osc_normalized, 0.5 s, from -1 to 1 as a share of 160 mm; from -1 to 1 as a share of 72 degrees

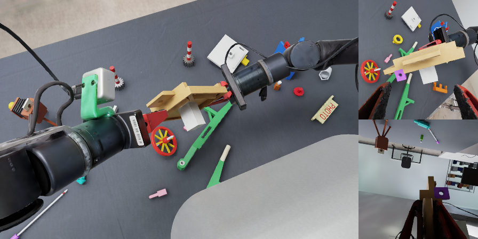R 404 -89 261, 7 94 -32, -99 2 -16, 8. L 352 59 395, 37 -69 -62, -44 -72 54, 63. Camera 169 79 783, 37 -16 -91, -40 -92 0

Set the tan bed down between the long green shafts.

[0.350, -0.250, 0.072, 0.044, 0.091, -0.171, 1.00, 0.007, -0.026, -0.190, 0.282, -0.293, -0.406, -0.18]
